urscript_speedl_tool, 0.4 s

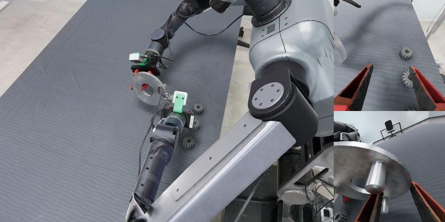R -100 714 718, -33 22 -92, -85 36 39, 44. L 49 747 623, 22 52 82, 97 -1 -25, 59. Camera 829, 0 77 64, 100 0 0

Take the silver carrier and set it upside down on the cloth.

speedl(in_tool([0.014, 0.001, -0.001, -0.01, 0.13, -0.16]), a=5) # right
rq_move(200) # right
speedl(in_tool([0.021, -0.045, -0.020, -0.07, 0.21, 0.02]), a=5) # left
rq_move(93) # left
